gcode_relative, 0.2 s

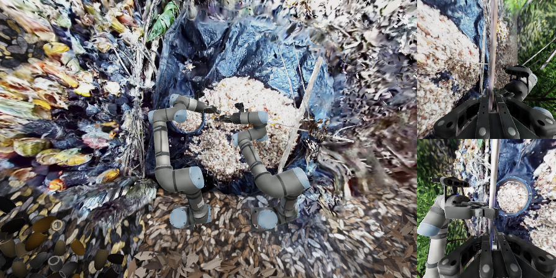R 612 34 465, 10 92 -38, 11 -39 -91, 14. L 661 25 474, -6 -88 -48, -19 -46 87, 13. Camera 13 5 1970, 30 5 -95, 2 -100 -5

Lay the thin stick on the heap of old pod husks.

T1 G91 G1 X0.0 Y0.5 Z-1.3 A0.0 B0.2 C0.1 S4.0
T2 G91 G1 X0.4 Y0.0 Z-0.2 A0.0 B0.2 C0.0 S0.1
